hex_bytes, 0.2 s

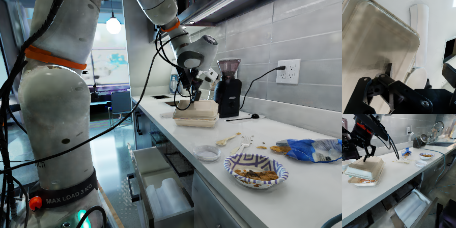R 99 143 989, -19 76 62, -22 -65 73, 82. Camera 290, -1 24 97, 100 4 0

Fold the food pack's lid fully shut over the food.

7E87F484581A80C7FB005
